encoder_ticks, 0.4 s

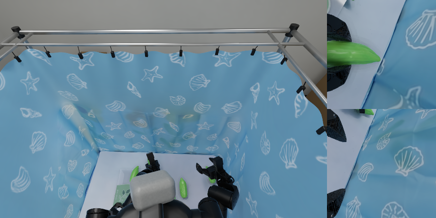R joints 19 -6 -27 -154 18 70 61, 373 -319 237, 77 26 -58, 30 -95 -3, 92. L joints -10 3 -34 -94 54 31 71, 467 52 23, 60 20 -78, 32 -95 0, 46. Camera -47 -55 1313, 64 -2 -77, -6 -100 -3
2267,1979,1741,297,2248,2849,2743,92,1929,2085,1662,981,2659,2403,2852,46

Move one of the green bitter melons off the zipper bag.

2267,1979,1741,297,2248,2849,2743,92,1924,2105,1639,957,2689,2396,2880,72
